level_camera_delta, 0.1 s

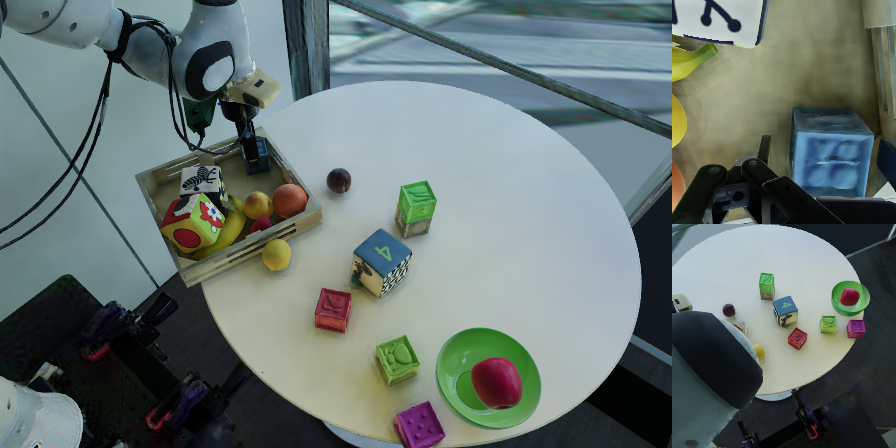R -190 704 709, 0 100 0, -29 0 96, 78. Camera 758, 0 81 59, 100 0 0

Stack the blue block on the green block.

R500509501500500500499
